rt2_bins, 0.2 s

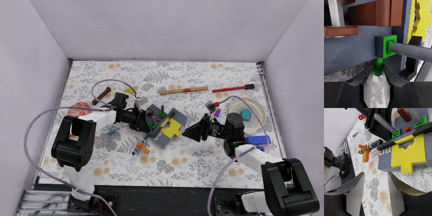R 285 -85 137, 32 93 -17, 62 -34 -71, 38. L 329 92 25, 5 -79 -61, -43 -57 70, 15. Camera -5 10 909, 46 2 -89, 2 -100 0

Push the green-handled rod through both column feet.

0 128 128 128 128 128 128 152 127 128 128 128 128 128 255
